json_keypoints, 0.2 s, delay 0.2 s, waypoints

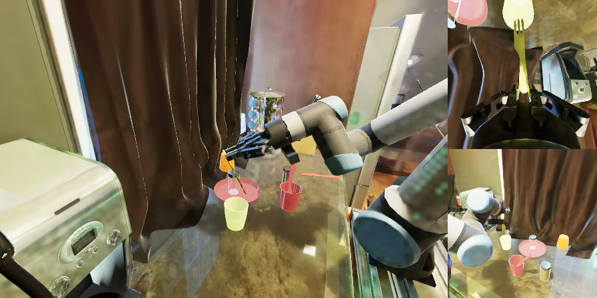R 452 128 262, 78 45 -42, -50 87 0, 20. Camera 213 622 504, 44 -81 -39, -88 -48 1
{"arm": {"points": [357.6, 73.4, 312.8, 461.8, 110.3, 262.0, 441.9, 145.0, 262.1]}}

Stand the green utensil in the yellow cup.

{"arm": {"points": [366.2, 79.2, 298.2, 465.4, 124.1, 246.8, 455.3, 141.9, 246.9]}}
